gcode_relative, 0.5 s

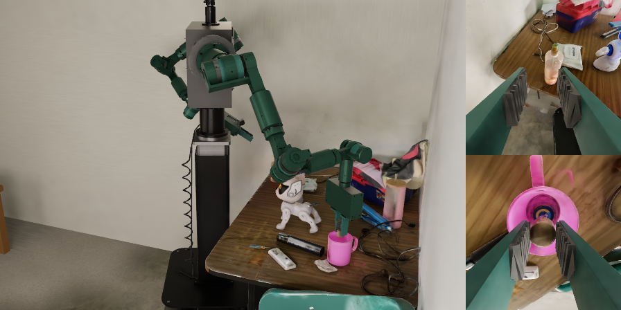R 430 -436 121, 0 0 -100, 37 -93 0, 25. L 146 304 214, 82 0 -57, 0 -100 0, 30. Base. Camera 51 -1922 936, 1 94 -34, 100 -1 0

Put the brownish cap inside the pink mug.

T1 G91 G1 X0.9 Y-0.5 Z-47.2 A0.0 B0.0 C0.0 S12.2
T2 G91 G1 X0.0 Y0.0 Z0.0 A0.0 B0.0 C0.0 S29.9
